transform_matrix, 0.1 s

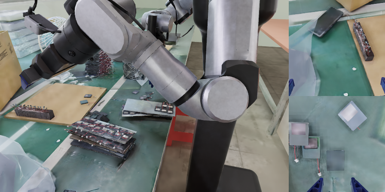R 241 -123 48, 12 6 -99, 47 -88 0, 34. L 439 316 245, 81 -11 -57, -14 -99 -1, 103. Camera 50 712 461, 23 -84 -49, -97 -26 0
right matrix: 0.875 0.470 0.119 0.241 0.466 -0.883 0.061 -0.123 0.134 0.002 -0.991 0.048; gripper: 0.034
left matrix: 0.567 -0.140 0.812 0.439 -0.086 -0.990 -0.111 0.316 0.819 -0.007 -0.574 0.245; gripper: 0.103

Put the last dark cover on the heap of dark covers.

right matrix: 0.875 0.470 0.115 0.239 0.466 -0.883 0.060 -0.123 0.130 0.001 -0.991 0.046
left matrix: 0.568 -0.139 0.811 0.439 -0.084 -0.990 -0.111 0.316 0.819 -0.005 -0.574 0.245
